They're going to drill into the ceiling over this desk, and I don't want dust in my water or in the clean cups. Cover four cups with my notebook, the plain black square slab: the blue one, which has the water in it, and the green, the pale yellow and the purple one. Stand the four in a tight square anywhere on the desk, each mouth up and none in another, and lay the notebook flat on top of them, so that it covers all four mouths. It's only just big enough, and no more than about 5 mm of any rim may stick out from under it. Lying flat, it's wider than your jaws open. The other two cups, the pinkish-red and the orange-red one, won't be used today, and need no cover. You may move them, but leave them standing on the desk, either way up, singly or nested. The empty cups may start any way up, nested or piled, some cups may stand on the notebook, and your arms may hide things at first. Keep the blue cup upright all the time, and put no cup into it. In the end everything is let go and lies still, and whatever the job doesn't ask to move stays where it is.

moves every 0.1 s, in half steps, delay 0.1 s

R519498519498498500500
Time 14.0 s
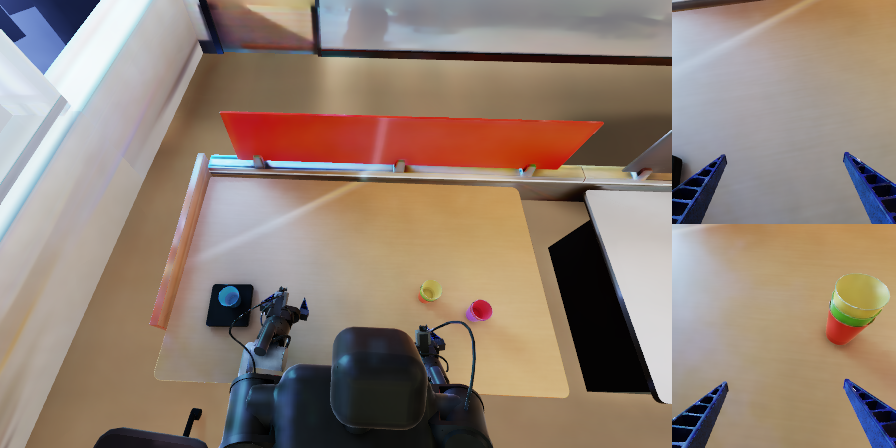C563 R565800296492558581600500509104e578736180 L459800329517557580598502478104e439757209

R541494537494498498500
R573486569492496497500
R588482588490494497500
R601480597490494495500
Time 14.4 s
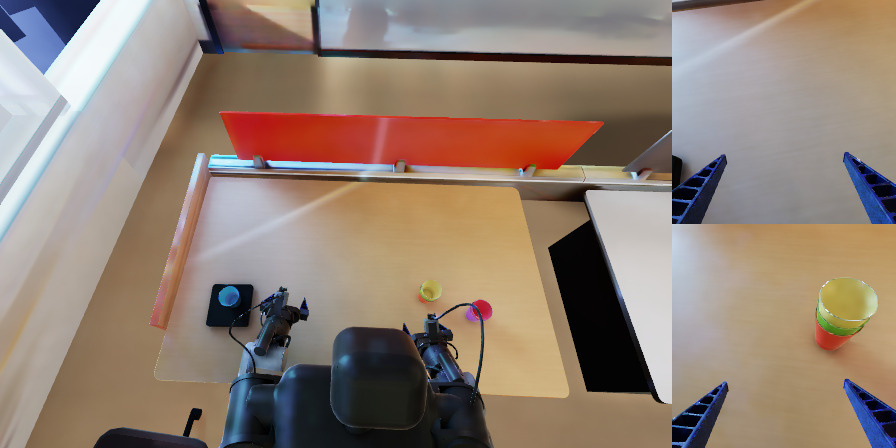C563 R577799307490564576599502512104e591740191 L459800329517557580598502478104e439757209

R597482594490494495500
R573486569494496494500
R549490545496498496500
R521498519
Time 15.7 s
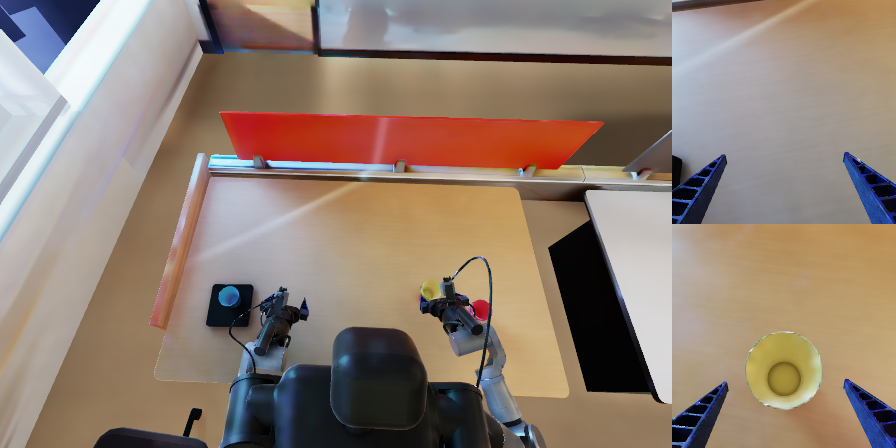C563 R591804331489569571599500515104e608746218 L459800329517557580598502478104e439757209

R496522524502500500460
R497512514502500500460
R498506506500500500460
R498502504500500500460
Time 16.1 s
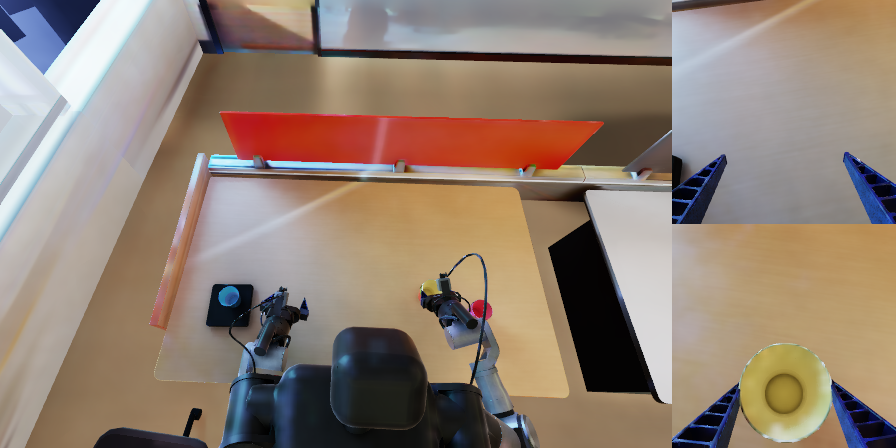C563 R590807334489569572599500515076e607749222 L459800329517557580598502478104e439757209

R498502500500500500460
R498502500500500500460
hold
R500482500 L476502496498496500500
R500462502 L449504491496492500500
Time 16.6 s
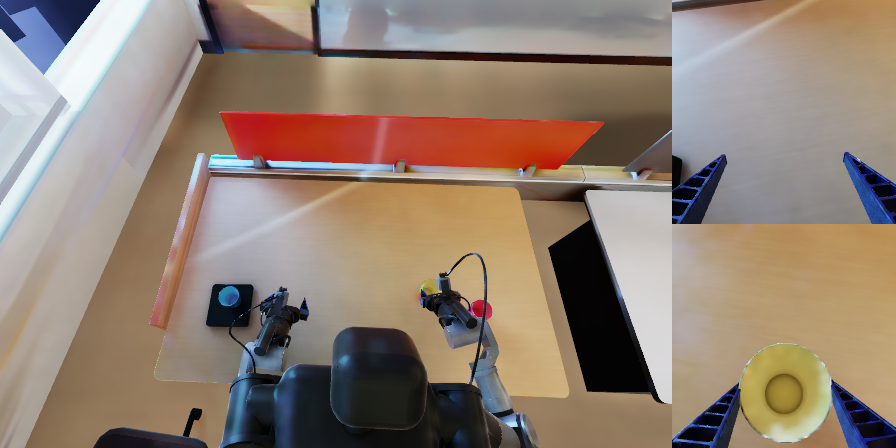C563 R590807334489569571599500515076e608748222 L457800329517557580598501479104e436756208

R502430504 L409508486494484500500e445478492
R500412504 L385508484492480499500e433472491
R486402507 L374510481490478501500
R472404506 L372510481490478501500
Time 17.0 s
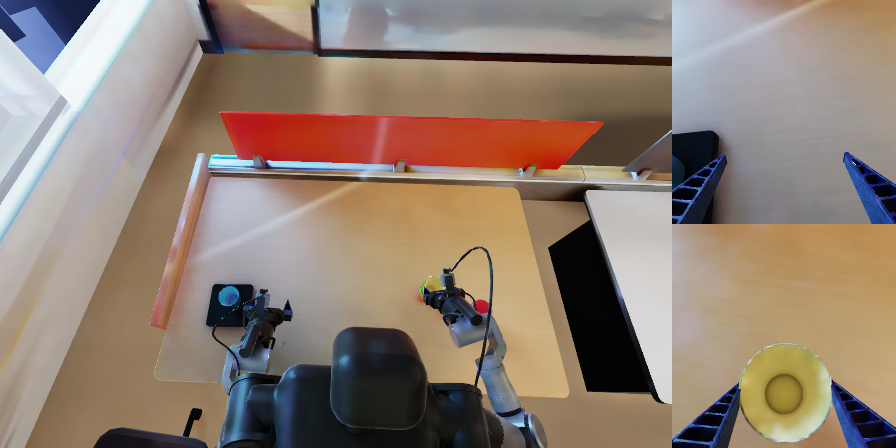C563 R589792334490570571599500514076e610746225 L437801326507561579600499492104e428752207

R420438506502492500490 L374512481490478501500
R380472504502488500490 L370512481490478503500
R356502500502486504490 L376512480490478501500
R362510502502486502490 L380510480490478501500
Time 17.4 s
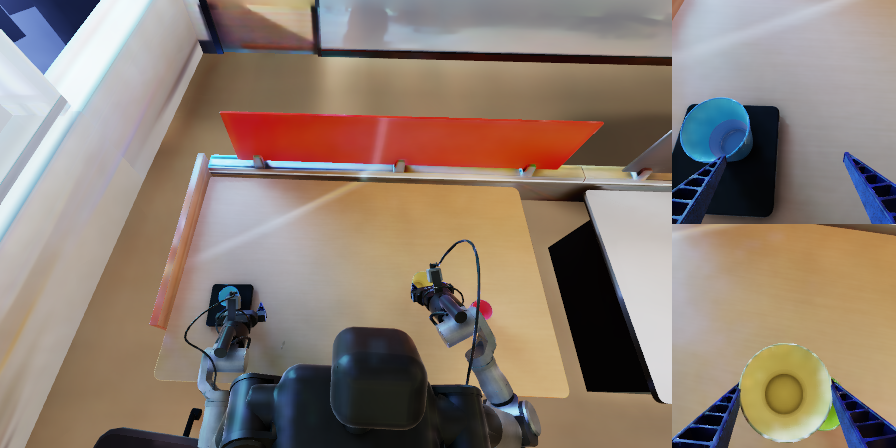C563 R570785335486569571598499520076e606750231 L412803322495567574600499507104e420748206

R376546499500488502490 L413508484492484501500
R390574502500492502490 L441506490496490500500
R406598496498494502490 L474504494
R410600496498494502490 L490500497
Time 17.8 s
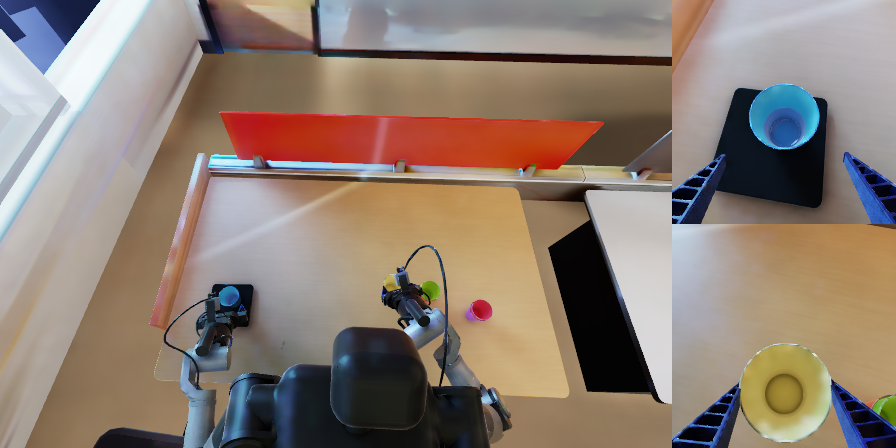C563 R547798336481568571597500526076e594758235 L399804320489569571599500515104e416745207

R439578494
R460552495498496500490
R486522499
R494508496
